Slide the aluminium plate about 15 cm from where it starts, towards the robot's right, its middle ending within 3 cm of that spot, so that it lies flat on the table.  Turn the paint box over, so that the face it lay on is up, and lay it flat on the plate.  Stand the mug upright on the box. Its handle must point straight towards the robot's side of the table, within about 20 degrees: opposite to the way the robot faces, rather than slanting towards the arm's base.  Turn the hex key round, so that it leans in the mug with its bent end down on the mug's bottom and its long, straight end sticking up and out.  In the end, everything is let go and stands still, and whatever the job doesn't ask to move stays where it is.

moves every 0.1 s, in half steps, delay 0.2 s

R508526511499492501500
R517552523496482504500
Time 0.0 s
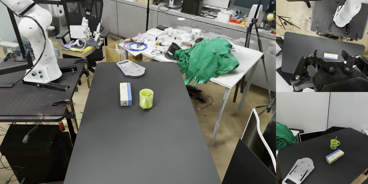C536 R436584514477597489480506598088e335519542

R525576534494474506500
R523564528493478504500
R524568524491476506500
R525568523492472503500
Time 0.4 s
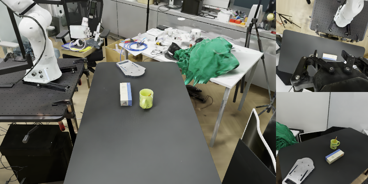C536 R438592518475596486472506596088e336519542

R530576527490470504500
R523560520492474503500
R524564521493474504500
R527566521493472504500
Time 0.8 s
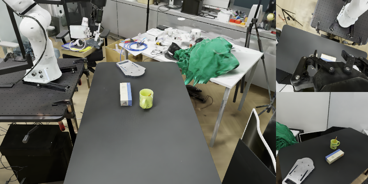C536 R441604524474594480460509591088e341517542

R530576527491470506500
R525560520493474504500
R525564523493474504500
R528568523493472504500
